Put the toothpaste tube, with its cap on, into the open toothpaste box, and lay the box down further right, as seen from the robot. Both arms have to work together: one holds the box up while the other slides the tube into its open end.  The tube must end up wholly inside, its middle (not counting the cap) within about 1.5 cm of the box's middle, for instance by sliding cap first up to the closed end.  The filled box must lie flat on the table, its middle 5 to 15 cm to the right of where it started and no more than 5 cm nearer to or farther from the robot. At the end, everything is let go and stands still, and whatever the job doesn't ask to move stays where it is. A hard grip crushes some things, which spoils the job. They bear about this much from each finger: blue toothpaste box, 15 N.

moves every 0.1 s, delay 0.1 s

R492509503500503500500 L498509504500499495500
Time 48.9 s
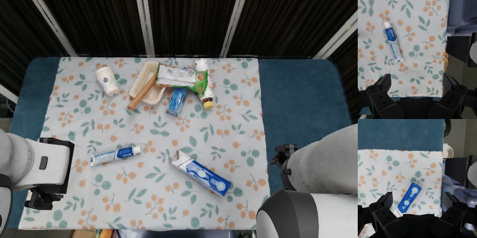C570 R559643262502600499498499400085e554558145 L432643265500600500498500400085e429558147

R485517506500505500500 L496519508501498491500
R477526510500506500500 L493528512501498487500
R477526511500507500500 L494529512501498487500
R480522509500506500500 L496523511501498488500
R480522509501507500500 L497523511502498488500
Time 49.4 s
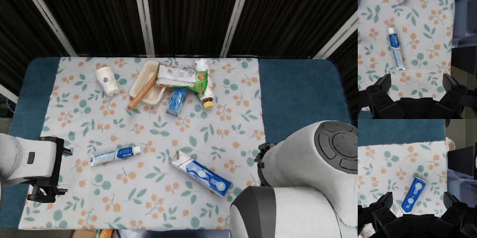C570 R551653265502600498488499401085e553556151 L429653270518598502502501400085e426555155

R478524510501508501500 L497525512502497487500
R479523509500506501500 L495525511501497488500
R480523509500506500500 L495525512501498489500
R479522510501507500500 L496523513502498487500
R479522509500506500500 L495523512502498488500
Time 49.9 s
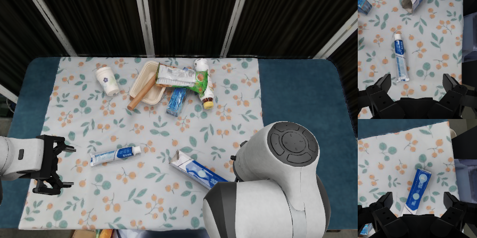C570 R540665269501600499475499403085e552552162 L427666275538592505508502400085e422552168

R479524509500506500500 L494524512501498488500
R479524510500507500500 L497524514501498487500
R479522509500506501500 L495524513501498488500
R479522509500507501500 L494524512502498488500
R479522511501508500500 L496523513502497487500
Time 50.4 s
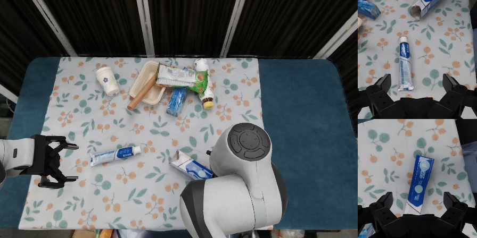C570 R529677274500600499463499407085e550550177 L424679280557581509513502401085e420551191

R479523509500506500500 L494523512502497488500
R481522509500505500500 L495523512501499490500
R485518509500505500500 L496518512501498490500
R485517508501505499500 L494517510501498491500
R488514506500504500500 L496514508502499492500
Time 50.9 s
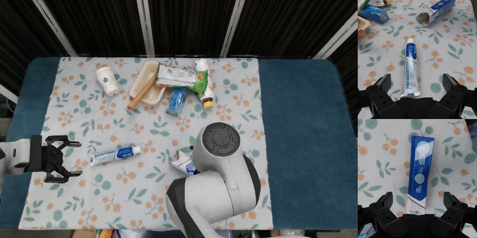C570 R519688278500600499453500412085e548551192 L422691286572568513517501402085e424556215

R493508504 L499507506501499495500
R494506504500502500500 L498507505501499496500
R494507503 L498506504501499496500
R493508503500502500500 L498507504500499496500
R495507503 L499506504
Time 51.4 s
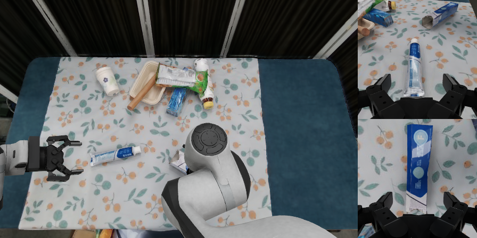C570 R515692279500600500449500414085e548552198 L421695288578561515519500402085e424562226

R495505504500501500500 L500505504501500498500
R495506502500502500500 L498505503501499497500
R494506502 L497507503500499496500
R496504502 L499504503
R498502502 L500501503
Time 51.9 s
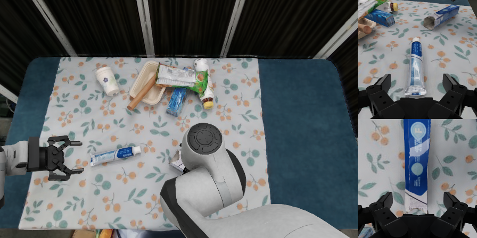C570 R513695280500600500447499415085e548553202 L420698289580558516520499402085e423565231

hold
hold
hold
hold
hold
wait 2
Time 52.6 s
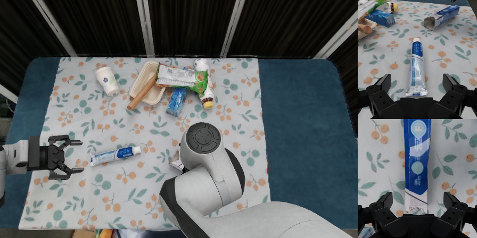C570 R513695281500600500447499415085e548554204 L420698289580557516520500402085e423566232

hold
R501512500500501500489 L505510501500500500489
R501525500500501500489 L510520502500500500489
R501535500500501500492 L513527502500500500492
R501531501 L510524502
R500522502 L506516502
